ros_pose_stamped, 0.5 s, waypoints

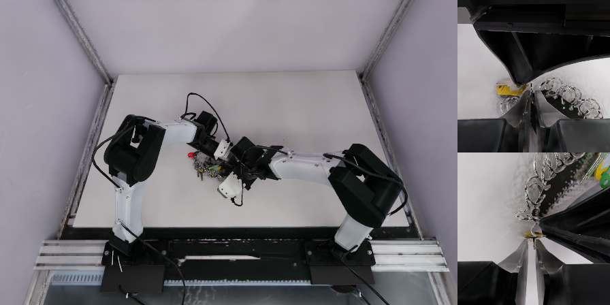R 277 -33 45, 25 34 -91, 58 70 42, 3. L 287 -6 43, -38 -85 -36, -87 46 -17, 2. Camera -115 -1 853, 49 3 -87, 0 -100 -3
right_pose: {position: {x: 0.2766, y: -0.0326, z: 0.0455}, orientation: {x: 0.330, y: 0.919, z: 0.205, w: 0.060}}
right_gripper: {position: 0.0032}
left_pose: {position: {x: 0.2867, y: -0.0061, z: 0.0433}, orientation: {x: 0.382, y: -0.731, z: 0.350, w: 0.444}}
left_gripper: {position: 0.0018}

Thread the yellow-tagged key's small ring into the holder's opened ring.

right_pose: {position: {x: 0.2784, y: -0.0351, z: 0.0445}, orientation: {x: 0.330, y: 0.921, z: 0.200, w: 0.058}}
right_gripper: {position: 0.0000}
left_pose: {position: {x: 0.2867, y: -0.0061, z: 0.0433}, orientation: {x: 0.382, y: -0.732, z: 0.349, w: 0.444}}
left_gripper: {position: 0.0000}
